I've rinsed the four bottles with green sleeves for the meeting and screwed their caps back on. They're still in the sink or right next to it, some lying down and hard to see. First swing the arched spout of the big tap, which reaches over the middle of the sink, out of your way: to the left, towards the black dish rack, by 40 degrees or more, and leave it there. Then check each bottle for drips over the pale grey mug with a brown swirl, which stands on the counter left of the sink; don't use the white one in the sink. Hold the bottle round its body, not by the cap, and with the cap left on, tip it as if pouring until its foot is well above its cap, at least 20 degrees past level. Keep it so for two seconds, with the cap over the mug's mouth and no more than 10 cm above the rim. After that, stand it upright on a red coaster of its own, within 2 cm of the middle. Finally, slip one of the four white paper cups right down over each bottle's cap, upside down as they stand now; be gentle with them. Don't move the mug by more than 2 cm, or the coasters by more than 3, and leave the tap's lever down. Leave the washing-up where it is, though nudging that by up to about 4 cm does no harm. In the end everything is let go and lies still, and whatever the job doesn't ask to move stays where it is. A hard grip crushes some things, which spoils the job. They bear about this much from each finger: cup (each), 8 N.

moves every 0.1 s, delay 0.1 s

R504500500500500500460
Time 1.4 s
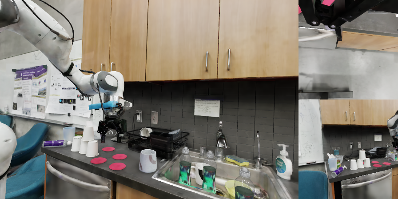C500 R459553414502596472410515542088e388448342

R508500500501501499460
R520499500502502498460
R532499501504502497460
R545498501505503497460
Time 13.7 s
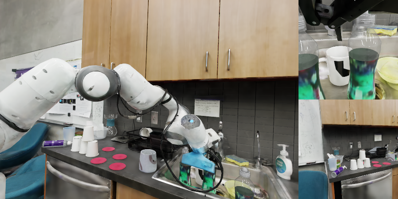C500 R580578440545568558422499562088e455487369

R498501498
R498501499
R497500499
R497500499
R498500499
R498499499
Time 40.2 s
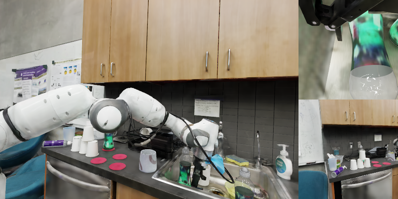C500 R560609432484598514460506409088e463513377

R499527507502500498500
R500521506502500498500
R501515505502500498500
R502511505502500497500
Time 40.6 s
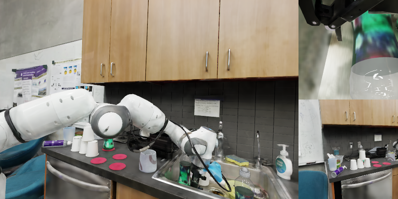C500 R558618433484598514460506409088e463517378

R503507505502500497460
R503505504502500497460
R502503503502500498460
R502503503502500498460
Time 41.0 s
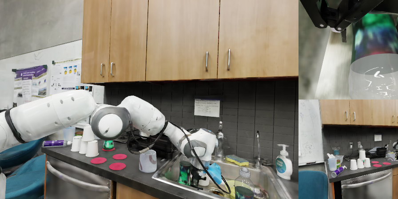C500 R558620433484598514460506409071e463518379

R501503503502500498464
R501503503502500498468
R500499502501500499468
R498495500501500499468
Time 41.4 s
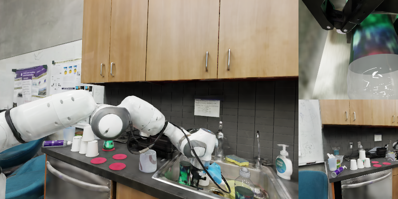C500 R559620434486598515459508409062e463518379

R495483499
R493471499500500500490
R489452499499501502490
R486437499
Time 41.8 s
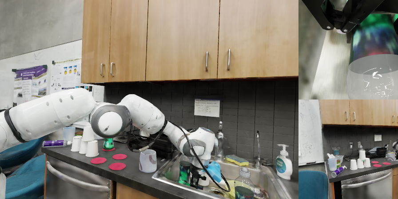C500 R559617435487598515459509409062e463515379

R482427497498502503490
R478423496497502504490
R475423494497502504490
R474425494497502505490
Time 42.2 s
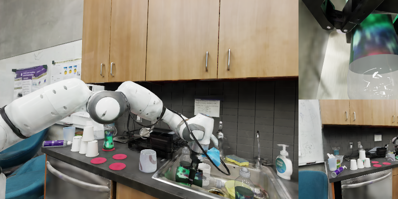C500 R558599437488598516458509410062e460505378

R477447493497501504490
R481468493497501504490
R485487493497500503490
R488497493498500503490
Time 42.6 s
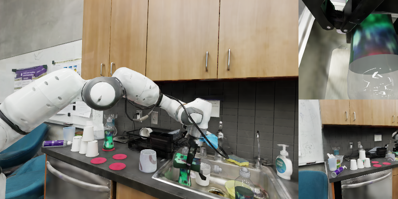C500 R555583437487598515457508410062e457495377

R490498494498500503490
R492495495
R494493496
R495492497
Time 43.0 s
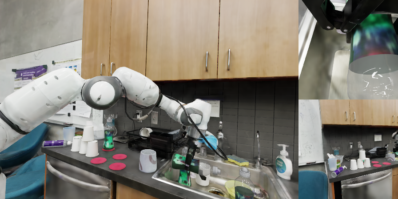C500 R553584436485598514457506410062e456495377

R497494497
R498497498
hold
R501502499
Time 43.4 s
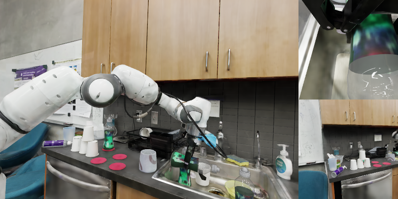C500 R552582436484598514457506410062e456493376

R501503499
R502502500
R502501501
R502501501
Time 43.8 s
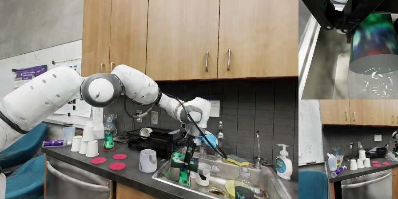C500 R552582435484598513457505410062e456493376

R502501501
R502501501
R502501501
R502501501
R500497502500501500490
R497494503500502501490
R490485504498505502490
R483476506497508503490
R475467507495510504490
R469461507494511504490
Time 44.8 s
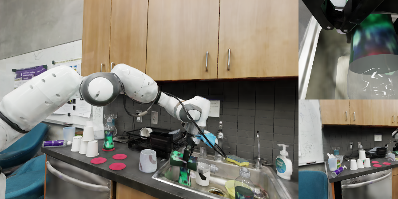C500 R550580436483598513452503412062e455491377

R464461506493512505490
R462463505493512505490
R460466504492513505490
R460469504492513504490
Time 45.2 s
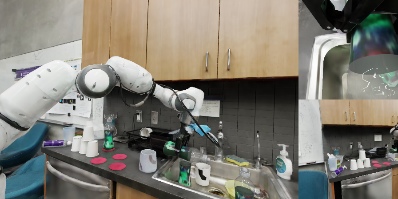C500 R542568440480598509442496418062e450485378

R459471505492513504490
R458472507492513504490
R457474508492513505490
R458475510493513506490
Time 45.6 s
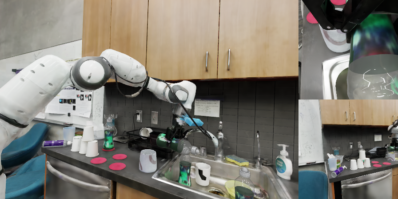C500 R531560444477597505432488427062e445479379

R458477512494513506490
R459479515495513507490
R459481518497514508490
R458482522499514510490
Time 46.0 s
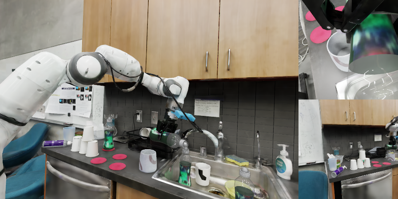C500 R520553448472596502425479438062e440476380

R459483525501514511490
R459484527503513513490
R460485530505513514490
R461486531506513516490
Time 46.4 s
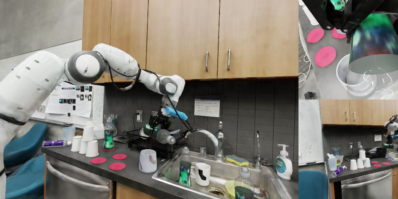C500 R509549456463593507420471448062e438475381

R464487532508513517490
R468489530509512517490
R476492524508510515490
R482493520509509515490
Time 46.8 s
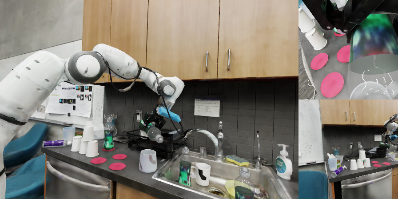C500 R499546465451585518419463455062e438475381

R485494518509508514490
R488495517509507513490
R490496515508506512490
R492496514508505511490
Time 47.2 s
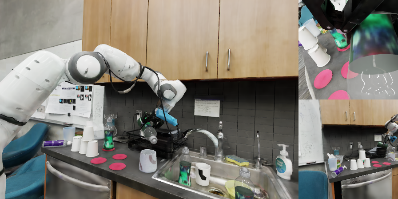C500 R495545470443577528420456458062e439475380

R493496514508504511490
R494495514508504511490
R495495513508504511490
R495495513508504510490
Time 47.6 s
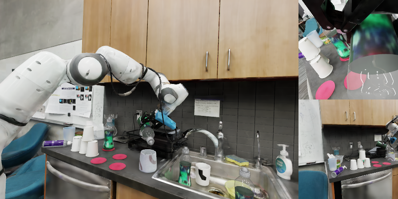C500 R493544473438570535423452458062e441476380

R497496509506503508490
R497496506505502506490
R498496504504501504490
R498495504503501503490
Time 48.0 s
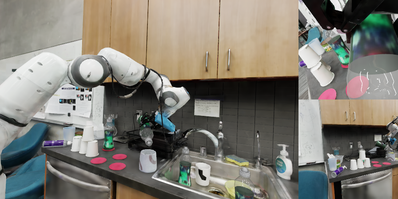C500 R493544475435565539424450458062e442477379

R498495503503501502490
R498495503503501502490
R499497502
R500498501
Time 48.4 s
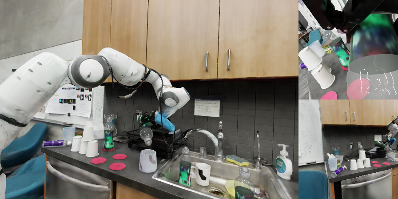C500 R492544476435564541425449458062e443477379

hold
hold
hold
hold
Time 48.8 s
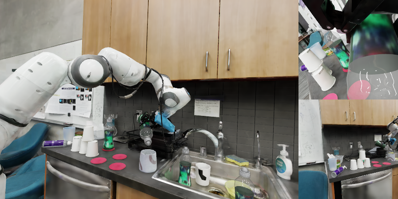C500 R492543476434563542425449458062e443477379

hold
hold
hold
hold
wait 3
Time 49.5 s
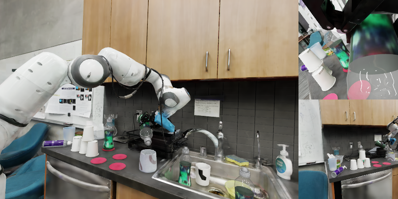C500 R492543476434563542425449458062e443477379

hold
hold
hold
hold
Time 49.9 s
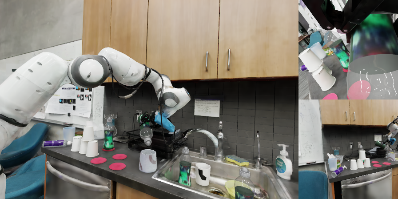C500 R492543476434563542425449457062e443477379

hold
hold
hold
hold
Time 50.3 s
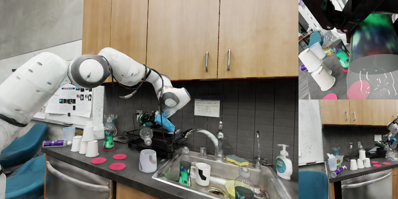C500 R493543476434563542425449458062e443477379

hold
hold
hold
hold
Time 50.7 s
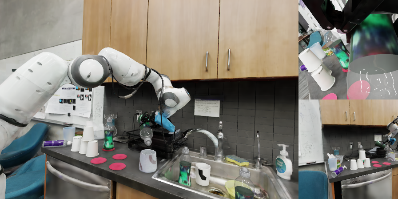C500 R493543476434563542425449458062e443477379

R498500500498501501490
R497500500496502502490
R493500501491506506490
R489499501487510509490
R485499502483513512490
R483498502482515514490
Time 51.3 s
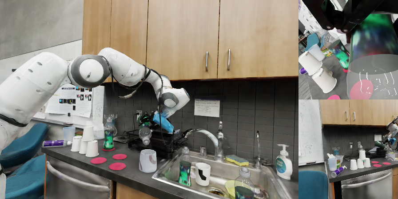C500 R491544477434563541425443465062e442477379

R481497502481516516490
R480497502481517517490
R480498501481517518490
R479498501482517519490
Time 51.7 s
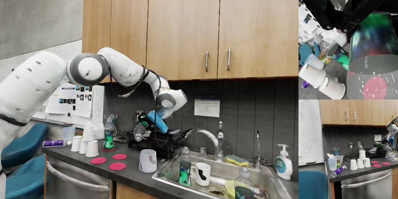C500 R486544478431560541431429487062e441476379

R479499501482517519490
R479499501483517519490
R479499502483518519490
R479499502483518519490
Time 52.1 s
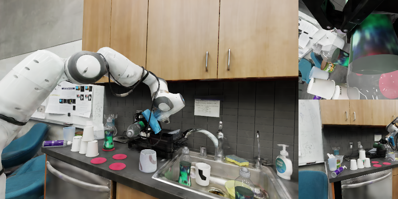C500 R481544479428554543445417510062e439474379

R480500503483519519490
R480500503483519518490
R481501504483519518490
R481501503484519518490
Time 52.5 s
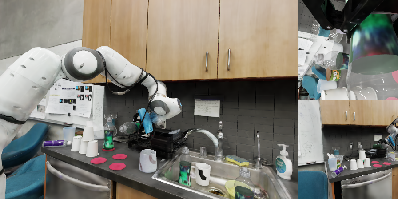C500 R475545480426547549464412531062e437471378

R481501503484519519490
R482501503484519519490
R482501503484519519490
R483501504484519519490
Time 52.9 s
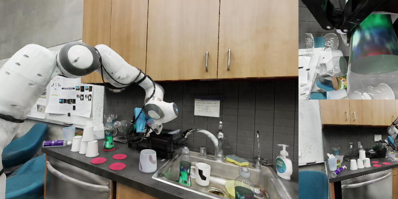C500 R471547481428542556487413548062e434468377

R483501504484519520490
R483501504485519520490
R484501505485518521490
R485502505485518521490
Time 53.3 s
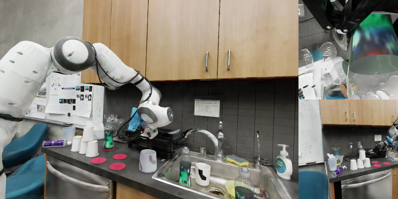C500 R466549482432537563512420559062e430465375

R485502505486517522490
R486502506486517522490
R486503506487516523490
R487503507487516523490
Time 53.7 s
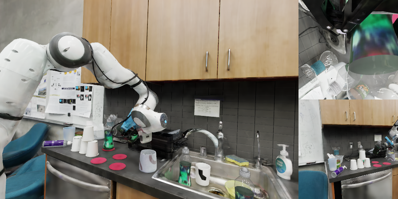C500 R463551483436531570538433564062e427463374

R487503507488515524490
R487503508488515524490
R488504508488515525490
R488504509488515525490
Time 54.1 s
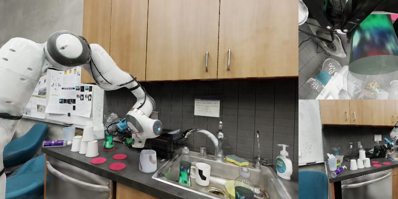C500 R460555484442526577561451563062e426462374

R488505509489514525490
R489506509490514525490
R490507509490514526490
R492509509490514526490
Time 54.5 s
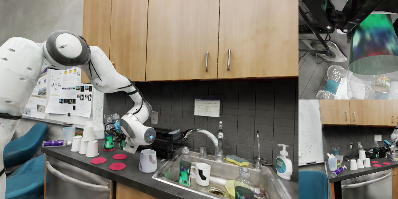C500 R457559484448521583578473556062e425462374

R494510509491512524490
R495511509493510522490
R497511510496507516490
R499511511498504510490
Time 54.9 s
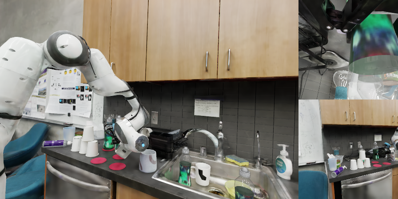C500 R455564484455519588588494546062e425462375

R501508512499501507490
R502507513500500505490
R502505513500500505490
R503505514500500504490
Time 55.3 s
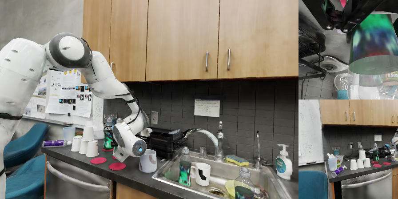C500 R454568483457518588590499544062e426463375

R503504514501500504490
R503504515501500503490
R503505515502499503490
R504504515502499502490
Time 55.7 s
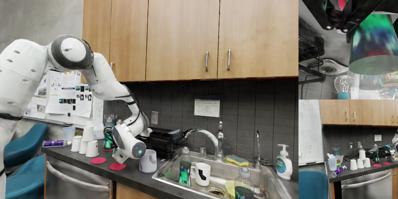C500 R454570483457519588590500544062e427464376

R504502515502499502490
R504499516502499502490
R504498516502499502490
R504498515502499502490
